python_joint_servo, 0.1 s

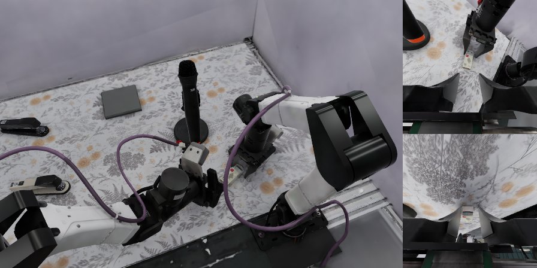R joints 4 84 42 -49 -2 68, 195 -255 12, -2 3 -100, -90 -43 1, 44. L joints -72 104 46 36 -7 -25, 158 -149 70, 42 -83 -37, -78 -54 33, 52. Camera -124 -19 729, 55 -19 -82, -34 -94 -1
right.servo_j([0.067, 1.471, 0.731, -0.854, -0.039, 1.188])
right.gripper.move(0.044)
left.servo_j([-1.258, 1.816, 0.805, 0.628, -0.130, -0.428])
left.gripper.move(0.052)

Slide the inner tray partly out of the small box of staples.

right.servo_j([0.063, 1.481, 0.756, -0.861, -0.023, 1.184])
left.servo_j([-1.280, 1.829, 0.896, 0.401, -0.127, -0.205])
